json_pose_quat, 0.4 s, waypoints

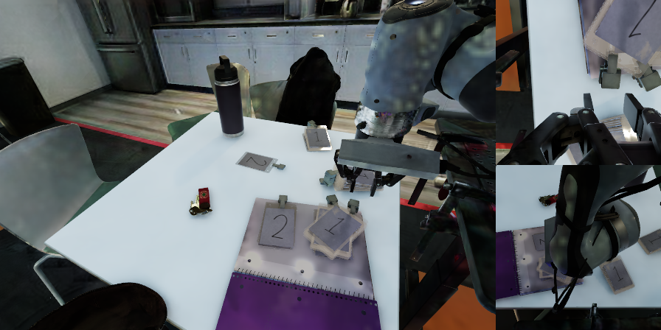R 361 95 85, -1 -10 -100, 100 2 -1, 36. Camera 403 541 467, 37 -70 -61, -91 -42 -7
{"arm": {"position": [0.361, 0.095, 0.085], "rotation": [0.029, 0.700, 0.713, -0.039], "gripper": 0.036}}

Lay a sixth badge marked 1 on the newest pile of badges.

{"arm": {"position": [0.366, 0.099, 0.056], "rotation": [0.035, 0.707, 0.706, -0.034]}}
